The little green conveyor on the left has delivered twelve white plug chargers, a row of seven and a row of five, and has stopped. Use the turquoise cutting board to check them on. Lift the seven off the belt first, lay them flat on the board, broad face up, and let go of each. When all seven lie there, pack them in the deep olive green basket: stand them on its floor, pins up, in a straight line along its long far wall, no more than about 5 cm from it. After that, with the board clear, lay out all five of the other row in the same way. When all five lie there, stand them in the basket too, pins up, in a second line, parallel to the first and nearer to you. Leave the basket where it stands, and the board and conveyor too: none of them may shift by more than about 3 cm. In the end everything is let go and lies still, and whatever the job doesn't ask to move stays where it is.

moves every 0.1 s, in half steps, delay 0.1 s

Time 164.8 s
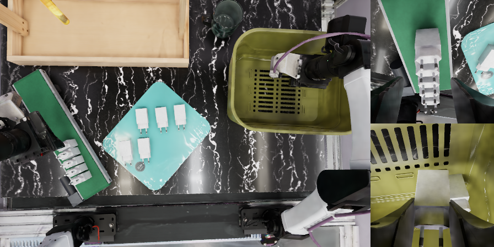C588 R599671291507599510503490599036 L415653235504600509592493539056

R531512540506498490490
R526508543511500494490
R524508542511502494490
R522508536511502494490
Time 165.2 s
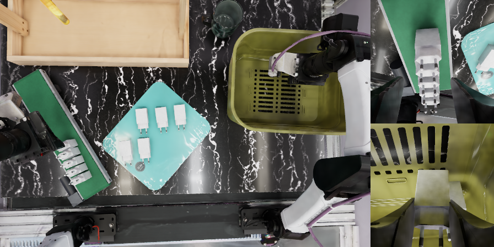C588 R600675293508599508501492600036 L415653235504600509592493539056

R521504538511502494490
R520498536513502495490
R521496538513502495490
R520498536513502495490
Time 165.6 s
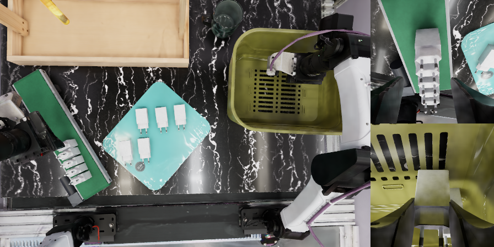C588 R600678294508599507501493600036 L415653235504600509592493539056

R521500538513502495490
R520498535511502495490
R521498532511502495490
R521498530513502495490
